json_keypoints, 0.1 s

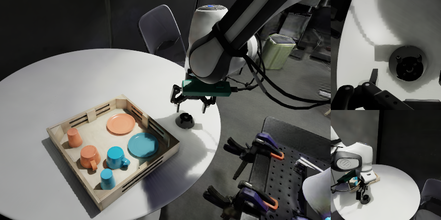R 456 -79 61, -3 1 -100, 86 50 -3, 84. Camera 323 442 542, 30 -67 -68, -87 -48 10
{"arm": {"points": [460.2, -79.2, 181.2, 411.0, -104.9, 62.7, 501.2, -52.3, 59.9]}}

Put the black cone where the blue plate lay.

{"arm": {"points": [462.7, -82.0, 172.1, 418.2, -110.1, 52.2, 507.3, -55.2, 52.0]}}
